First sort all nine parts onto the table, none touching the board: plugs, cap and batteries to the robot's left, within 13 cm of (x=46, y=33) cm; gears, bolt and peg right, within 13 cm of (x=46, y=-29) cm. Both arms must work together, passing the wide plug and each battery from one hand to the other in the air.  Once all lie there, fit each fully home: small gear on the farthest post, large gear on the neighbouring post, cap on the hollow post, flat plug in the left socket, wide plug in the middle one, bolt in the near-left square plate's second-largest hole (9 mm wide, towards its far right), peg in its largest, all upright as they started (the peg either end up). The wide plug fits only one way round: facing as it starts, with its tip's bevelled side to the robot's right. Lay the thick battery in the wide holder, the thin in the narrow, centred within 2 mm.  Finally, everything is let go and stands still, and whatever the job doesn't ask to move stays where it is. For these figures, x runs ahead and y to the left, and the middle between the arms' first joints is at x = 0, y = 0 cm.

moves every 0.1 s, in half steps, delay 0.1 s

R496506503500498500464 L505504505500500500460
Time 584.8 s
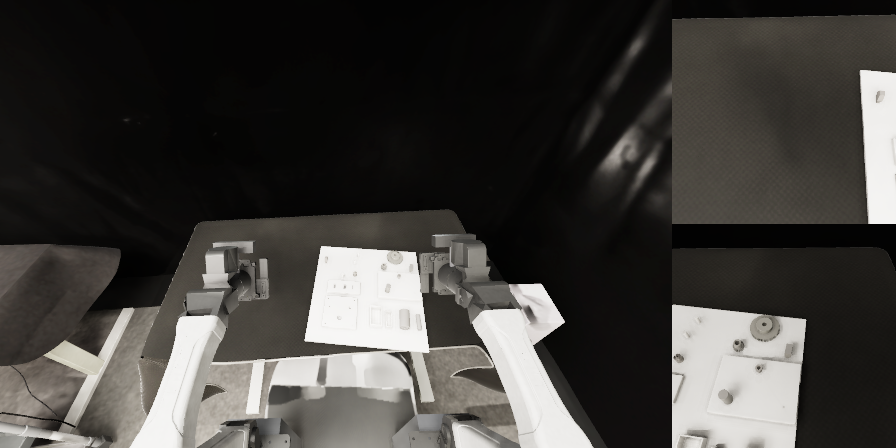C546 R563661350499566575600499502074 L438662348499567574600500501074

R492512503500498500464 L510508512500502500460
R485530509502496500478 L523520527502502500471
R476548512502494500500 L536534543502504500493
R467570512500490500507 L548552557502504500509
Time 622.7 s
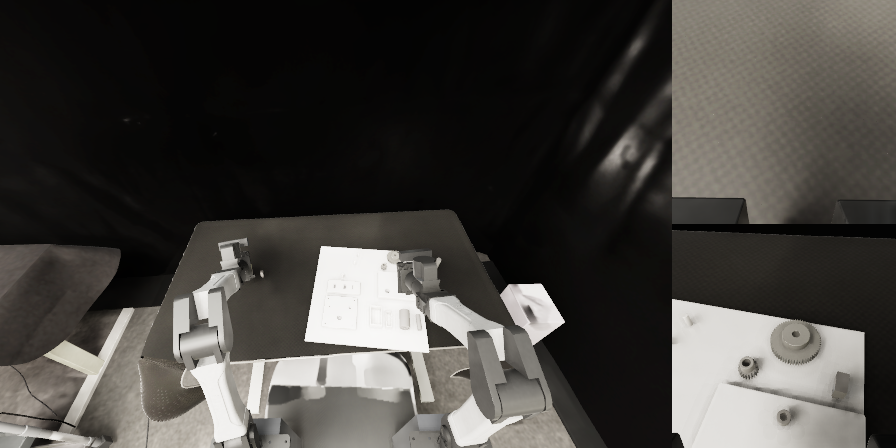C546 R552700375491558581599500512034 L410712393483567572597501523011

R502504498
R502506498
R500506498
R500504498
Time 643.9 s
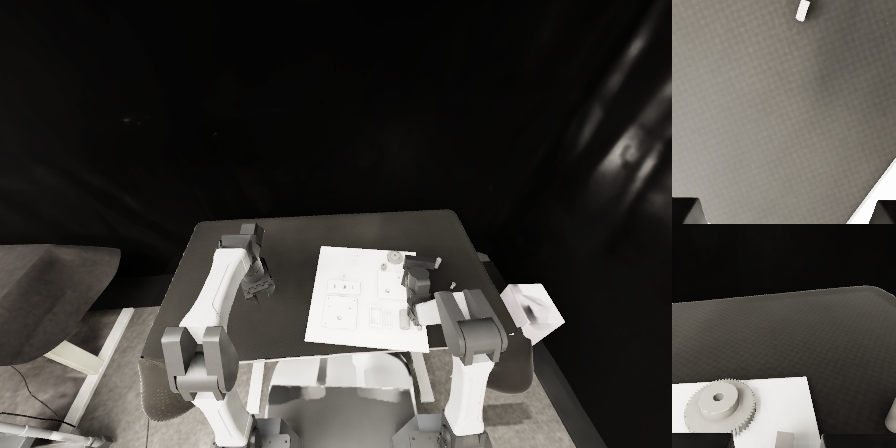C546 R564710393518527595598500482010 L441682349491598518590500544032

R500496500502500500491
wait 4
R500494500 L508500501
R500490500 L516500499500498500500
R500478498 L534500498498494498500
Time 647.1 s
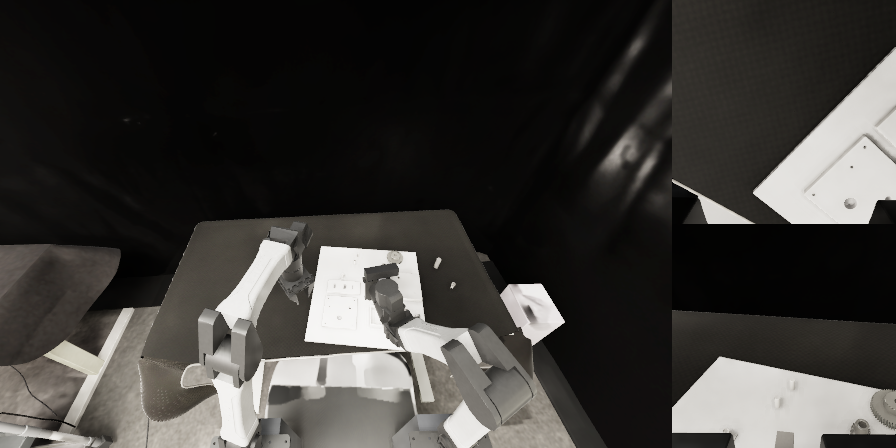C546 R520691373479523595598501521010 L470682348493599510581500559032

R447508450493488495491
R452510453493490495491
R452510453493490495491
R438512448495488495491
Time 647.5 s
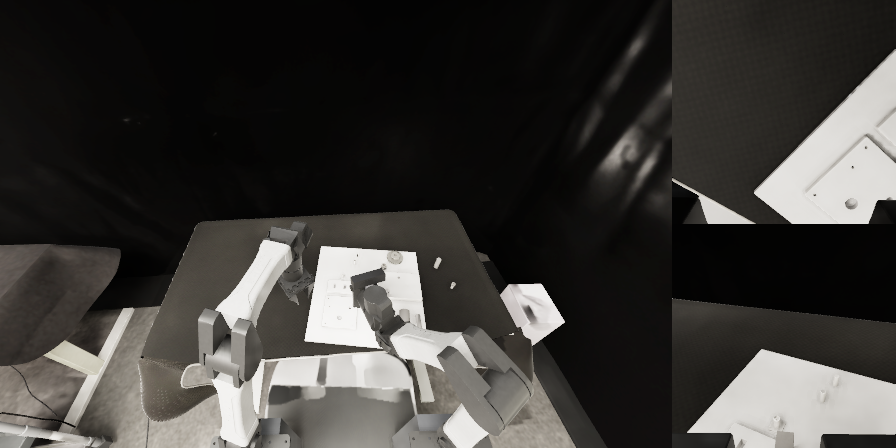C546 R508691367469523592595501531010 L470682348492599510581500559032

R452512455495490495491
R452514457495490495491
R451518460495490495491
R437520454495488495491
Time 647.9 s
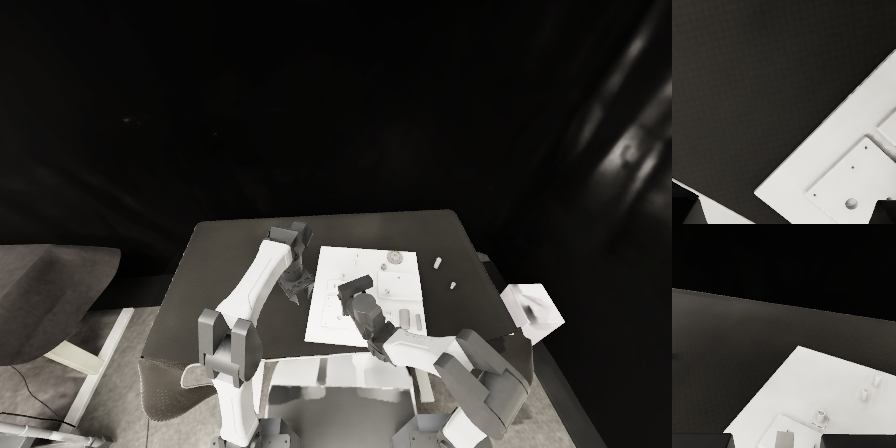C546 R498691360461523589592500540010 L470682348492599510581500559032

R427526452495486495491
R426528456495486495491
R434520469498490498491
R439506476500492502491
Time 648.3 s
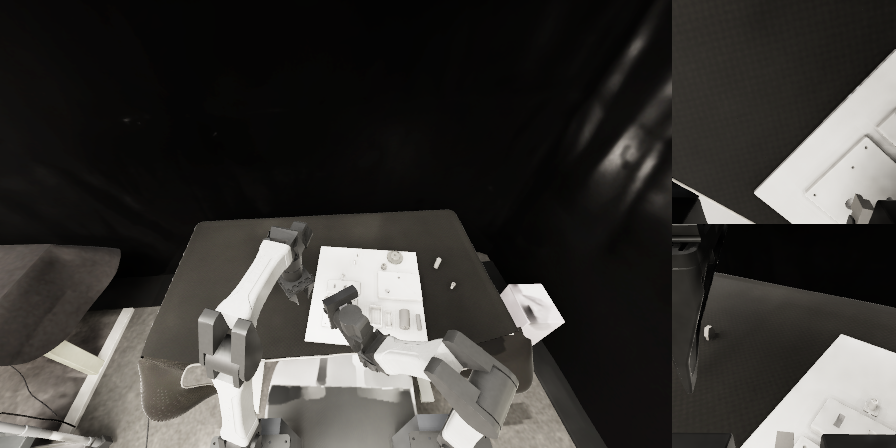C546 R487696351452527583586499551010 L470682348492599510581500559032

R444500483503494504491
R449496486503496504491
R458496491503498504491
R464494494503498504491
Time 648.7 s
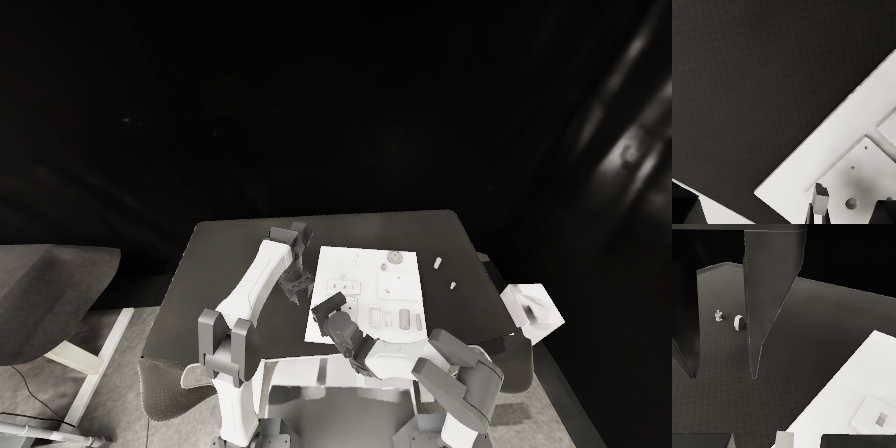C546 R479698347446528579582498557010 L470682348492599510581500559032

R471494497
R471494497503500504491
R471494495
R473494496503500504491
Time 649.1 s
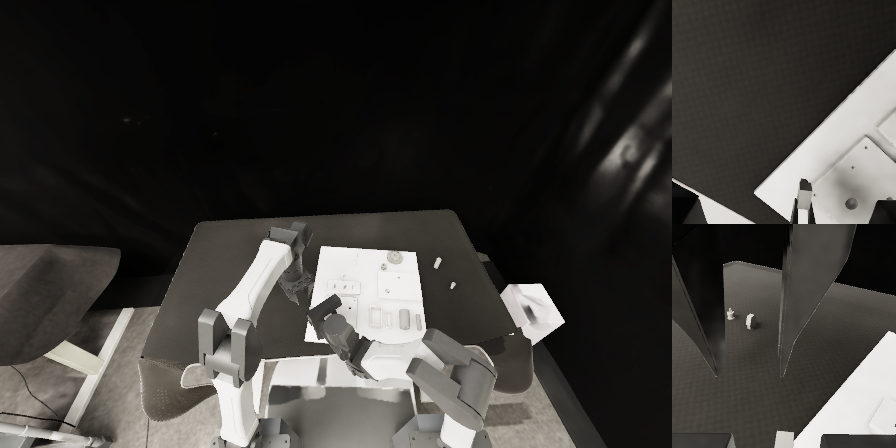C546 R476699346444528578581499558010 L470682348492599510581500559032

R473494496
R473494498503500504491
R477494498
R482492501
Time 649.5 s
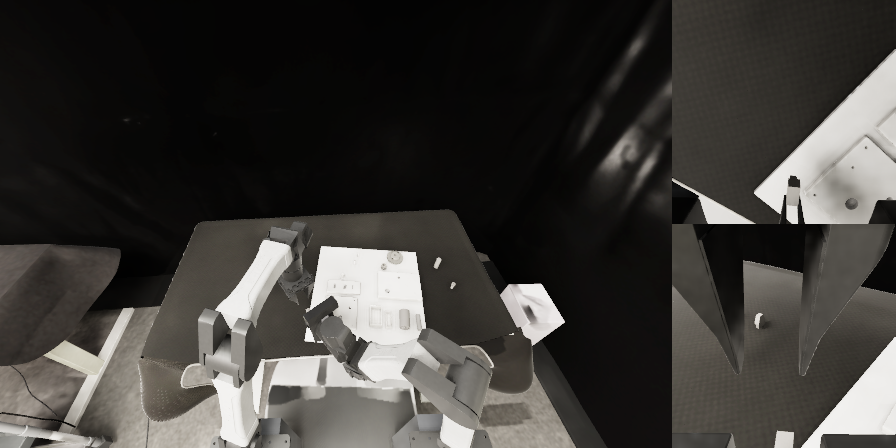C546 R474700344443528577580499560010 L470682348492599510581500559032

R486490502
R486490502
R486492502
R486492502
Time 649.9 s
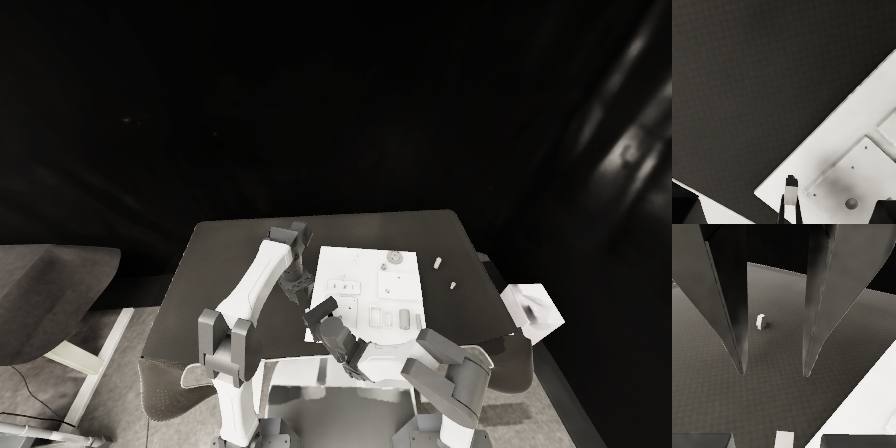C546 R473700344442527577580499560010 L470682348492599510581500559032

R490492502
R496496503
hold
hold
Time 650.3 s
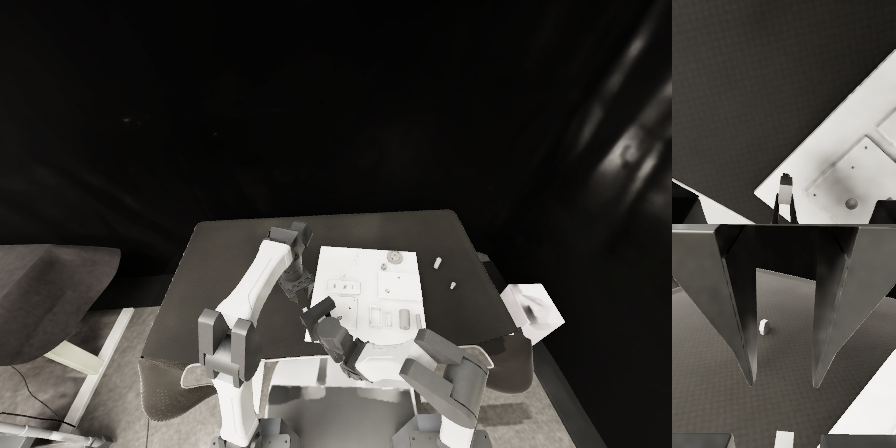C546 R472699345443526578580499559010 L470682348492599510581500559032

hold
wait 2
L500504502
L500508502
L501520504
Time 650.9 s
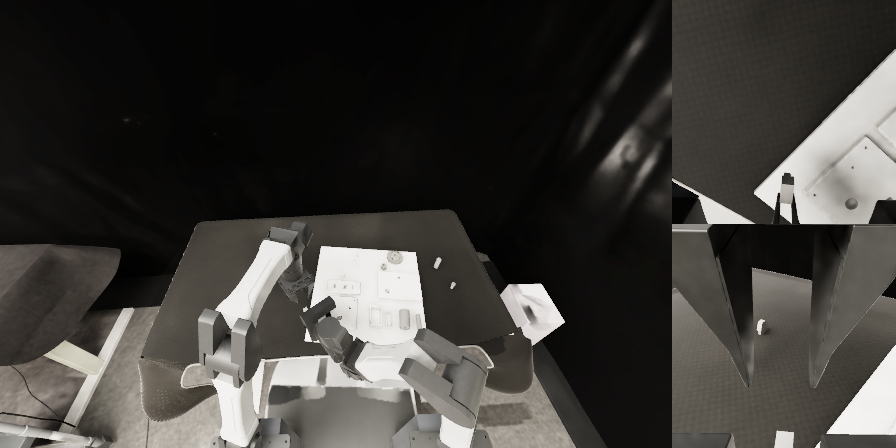C546 R472699345443526578581499559010 L470682348492599510581500559032

L501532504
L498546502
L498554502
L499554504
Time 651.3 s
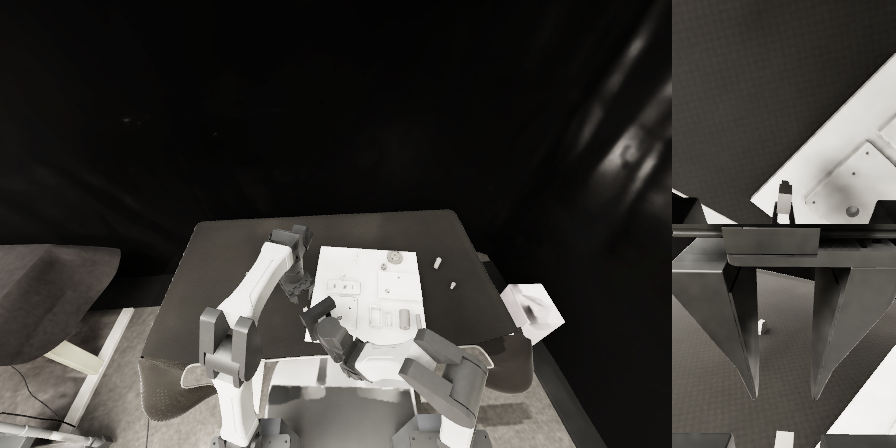C546 R472699345443526578581499559010 L470686348492599510581500559032

L501550506
L501536506
L501534506
L501532504
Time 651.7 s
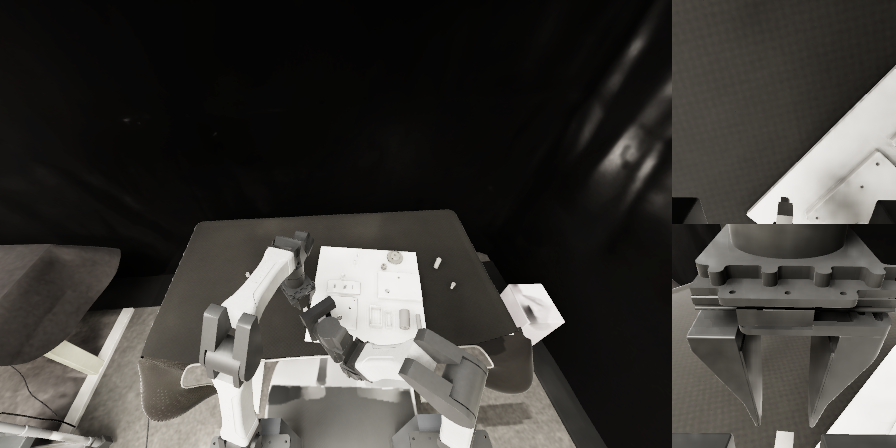C546 R472699345443526578581499559010 L470692349493599511581500559032

L500530500
L500528498
L499528496
L499530494
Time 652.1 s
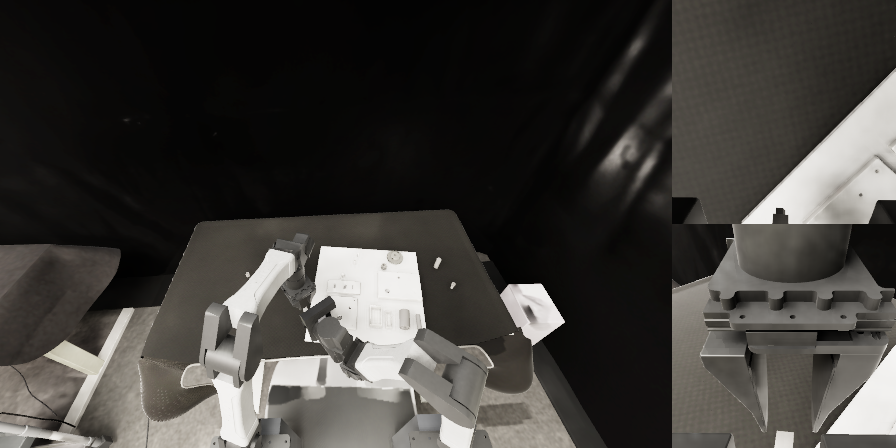C546 R472699345443526578581499559010 L470695350493599511581499559032

L499528494
L499526494
L499524494
L499524492
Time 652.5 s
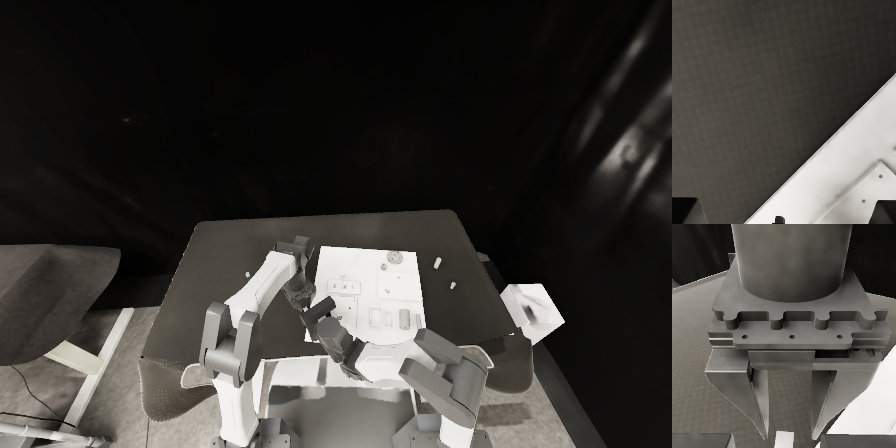C546 R472699345443526578581499559010 L470697350493599512581499559032

L499518494
L499516494
L499514492
L499514492
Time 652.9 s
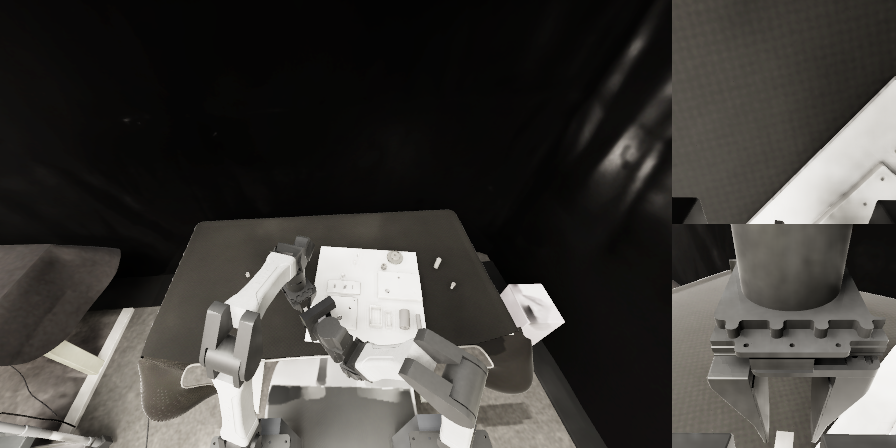C546 R472699345443526578581499559010 L471698350493599512581499559032

L499514492
L499512492
L499508494
L499504496
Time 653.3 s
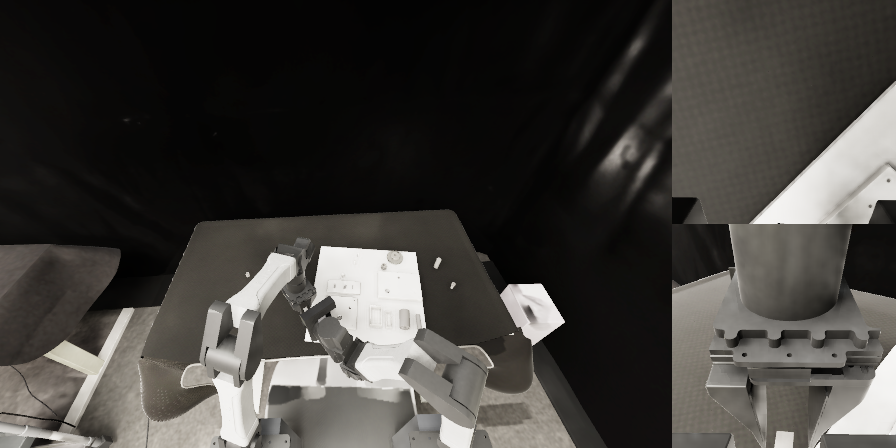C546 R472699345443526578581499559010 L470699349493599510581500559032

hold
hold
L500498500500500500485
L498498500500500500485
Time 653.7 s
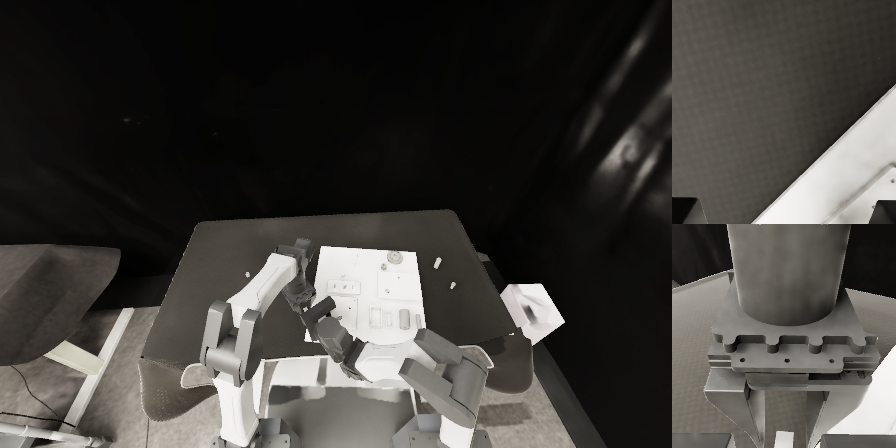C546 R472699345443526578581499559010 L470700349492599510581500559027

L498498500500500500488
hold
L500498500500500500495
hold
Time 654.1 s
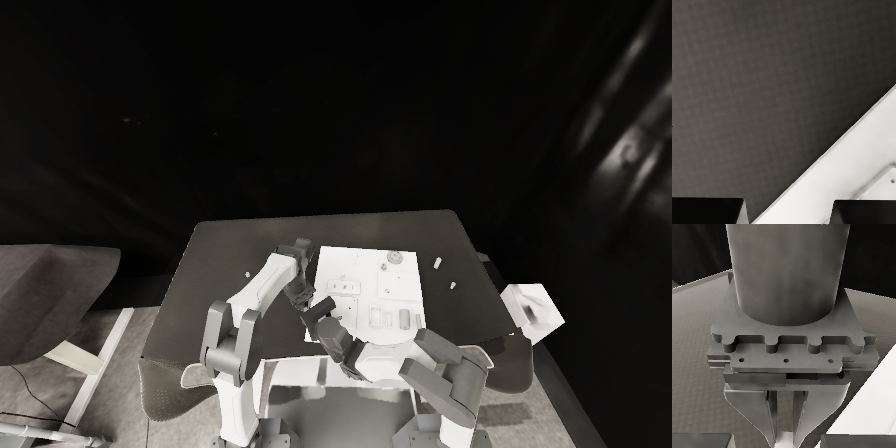C546 R472699345443526578581499559010 L470700349492599510581500559011

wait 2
L500498500500500500489
L500498500500500500489
L500498500500500500490
L500498500500500500490
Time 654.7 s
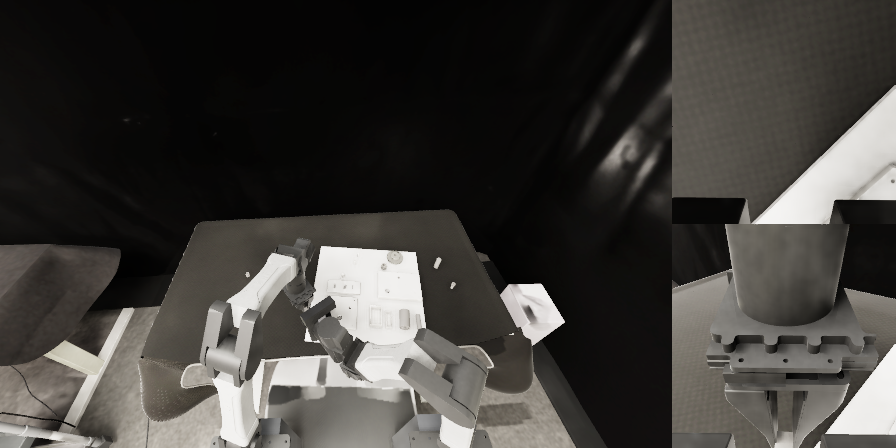C546 R472699345443526578581499559010 L470700349492599510581500559010

L500498500500500500490
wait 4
R500500500500500500524
R500500498500500500524
R500500498500500500522
hold
R503500495
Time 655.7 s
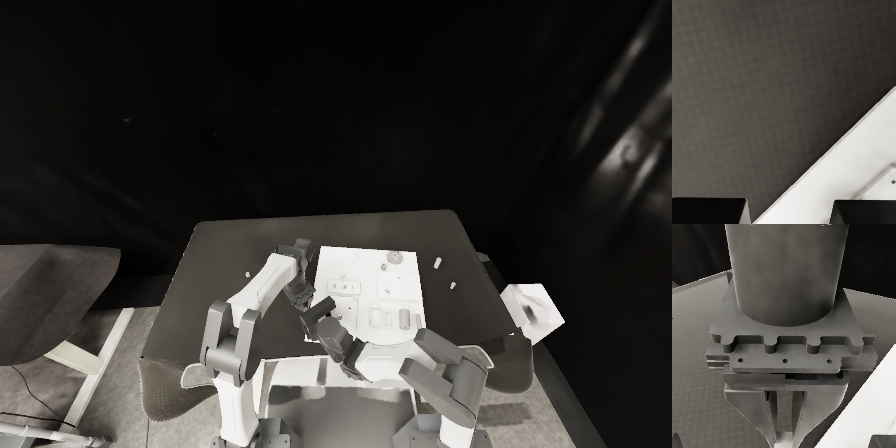C546 R472699345444526578581499559033 L470700349492599510581501559010

R505500491
R513500482
R520500474
R538496463498504500500
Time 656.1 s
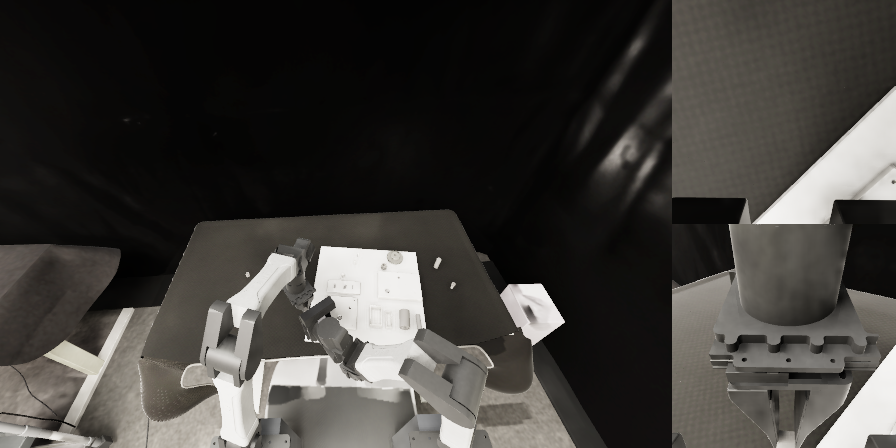C546 R472700344443526578580499559033 L470700349492599510581501559010

R556484460498506500500
R575464463500514502500 L494494503
R590458468500520502500 L489490506500502500490
R579478476498520498500 L489492506
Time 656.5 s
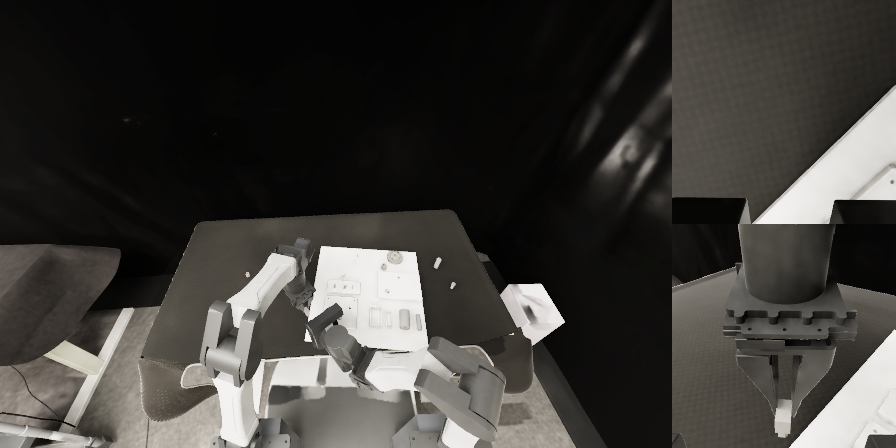C546 R478696339443525578581500559033 L470699349492599511581500559010

R588496481493522493500 L477490508498506500490
R598508481490524490500 L463488508496508501490
R610512479488526488500 L453486512496510501490
R617508484488530490500 L442486518494512501490
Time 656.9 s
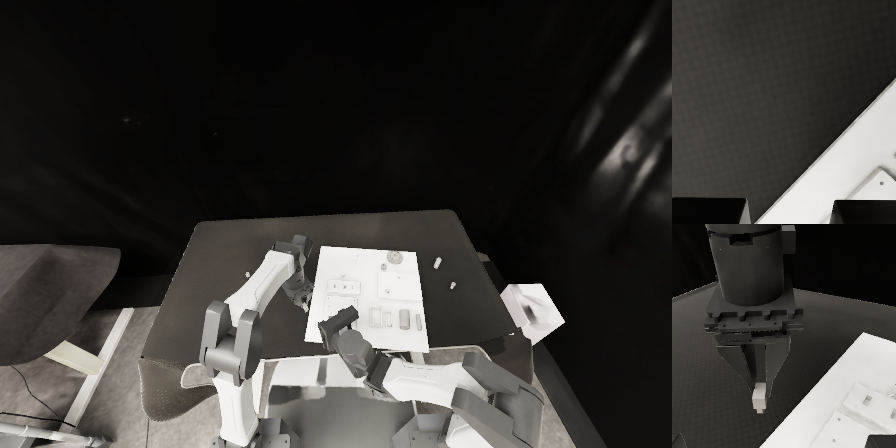C546 R487691336448524582585501553033 L468697352493599513582499557010

R622510487488532490500 L436486519492516501490
R630520488488534488500 L432488520492520501490
R604528488487526486500 L450494506492516499490
R601534487487526486500 L448496507492520499490
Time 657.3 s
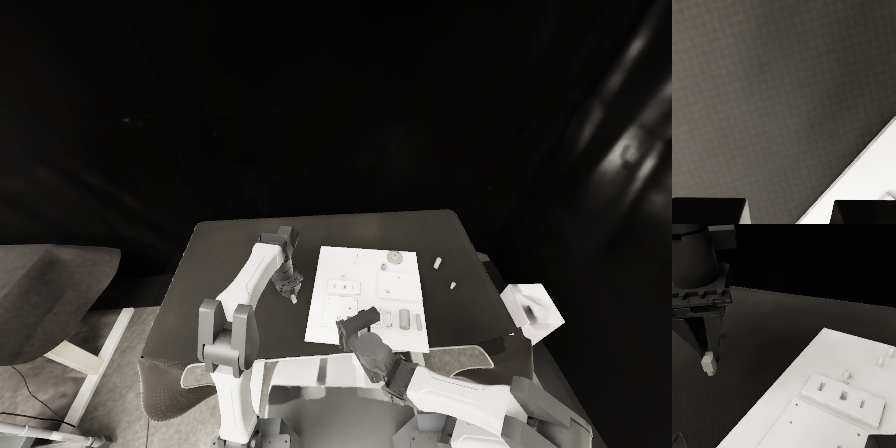C546 R502686334459524588591503542033 L457693358492599515585499553010

R607538486485528486500 L443496512492522499490
R625538483485532486500 L429494524491524497490
R605534486488526488500 L440498516493518497490
R603538483488526488500 L440504514491520497490
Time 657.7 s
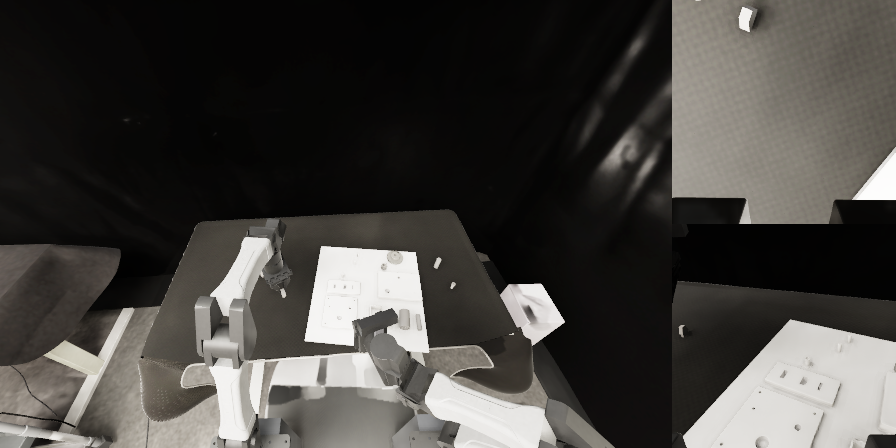C546 R514685334468526591595504532033 L448691363492599515589500546010

R608546480485526486500 L441508512491524497490
R622548477485530486500 L435508523491526497490
R600542481488526488500 L445510513493520497490
R596548480486524488500 L443516512493520497490
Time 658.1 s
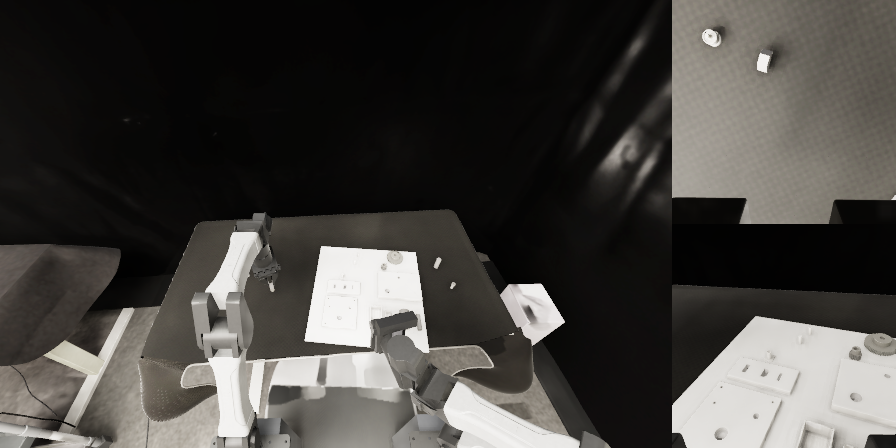C546 R524686333477528593597504523033 L440691367493599515592501539010

R600556479484526489500 L443520512491522495490
R609560475484526489500 L443524520493522495490
R607564474484526491500 L437534521493520497490
R601570471482522491500 L438540515493520497490
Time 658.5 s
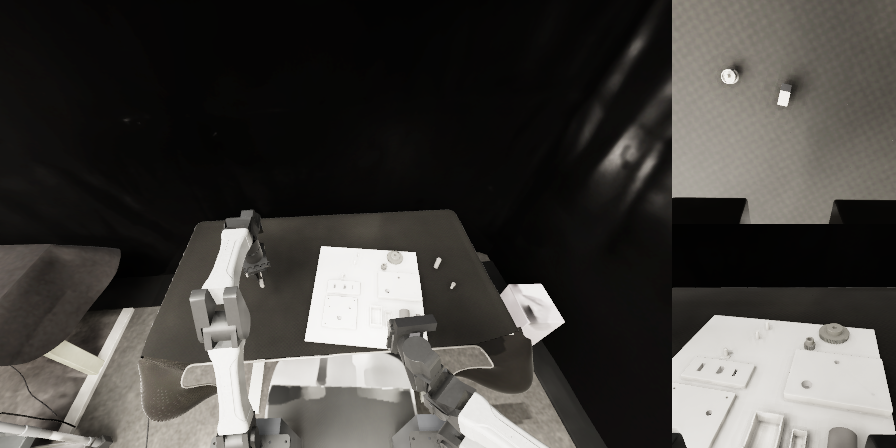C546 R540687332492529595600503508033 L430694372493599515595502531010

R582570472482516491500 L451536512493518495490
R572576471482512491500 L457542511495518495490
R562576473482510491500 L465544510495516495490
R549570475484506491500 L473538507497512494490
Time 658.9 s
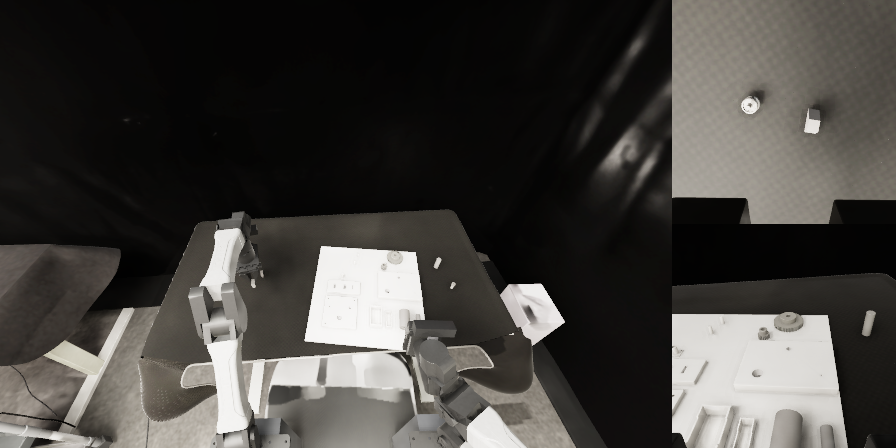C546 R551692331502531595600504497033 L423699374494599513597502525010

R541566477484504491500 L476542512499510496490
R535560478486502492500 L478540516501508496490
R529552479489502494500 L481534517504506497490
R523544482491500493500 L485536517506506497490
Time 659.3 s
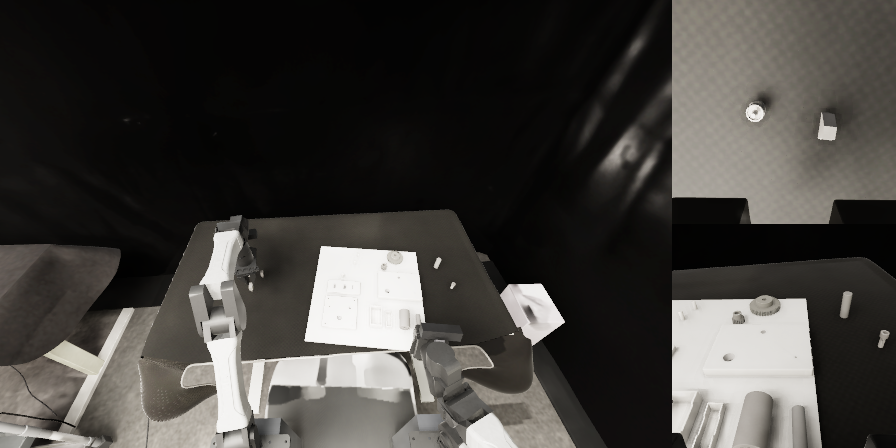C546 R557698330507534594600502492033 L421704374495599510598502520010

R515538483493498495500 L487534516506504497490
R516536485493498495500 L488534512506502497490
R512532486493498495500 L489536506
R508528488493498495500 L490538504
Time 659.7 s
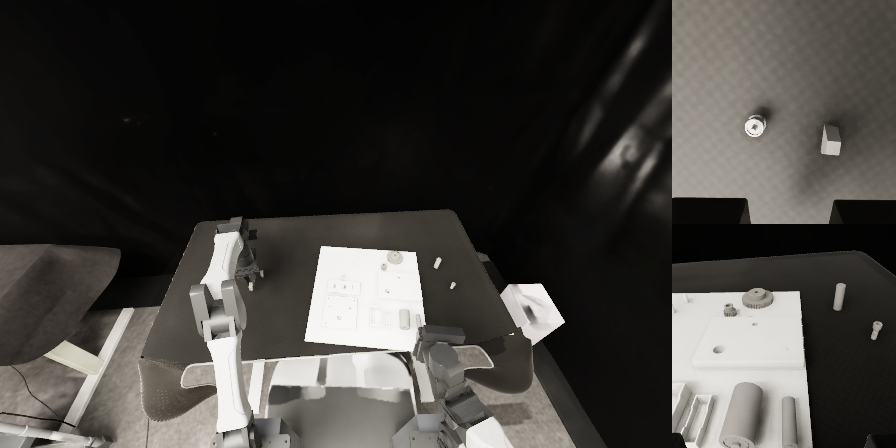C546 R559700329508535593600502491033 L420706376495599512598503519010

R506526489495498495500 L490530504
R506524489495498495500 L491526508
R506524489495498495500 L491528506
R507520491495500497500 L492526503
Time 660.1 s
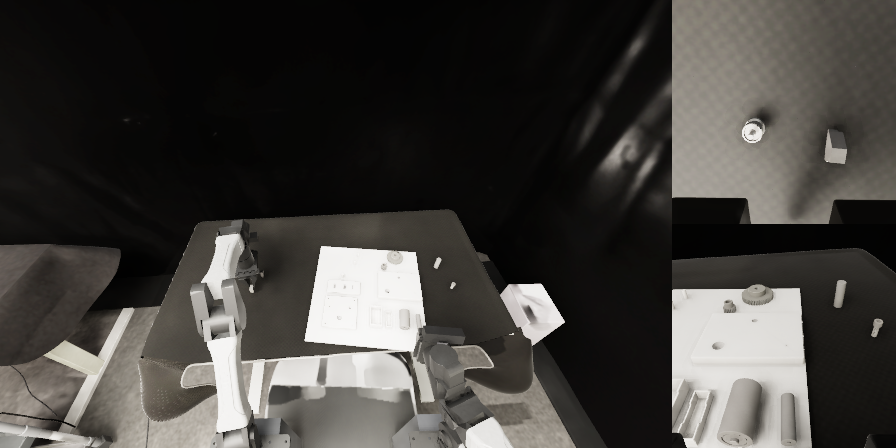C546 R559701329507536593600501492033 L420709376495599512598503519010

R505512493 L492526501
R503506495 L492520501
R501504496 L492518503
R501506496 L492516501
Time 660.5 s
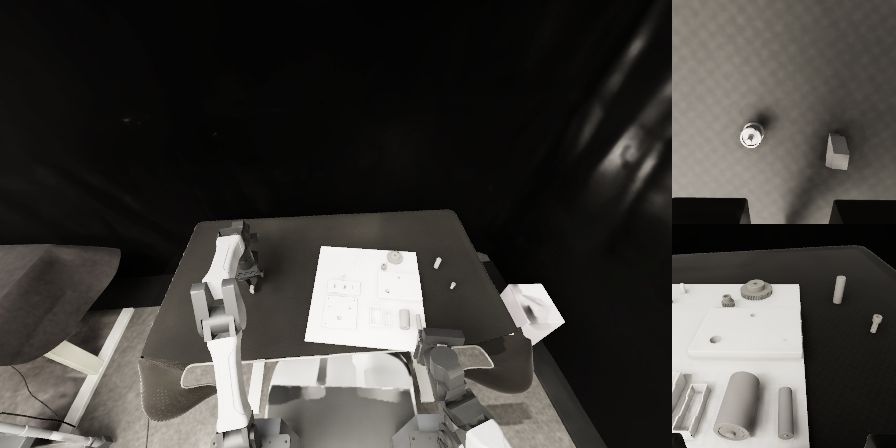C546 R560703328507536593600501492033 L420710376495599512598503519010

R501508496 L492516501
R501508496 L494514499
R501506496 L496510501
R502504498 L500504502
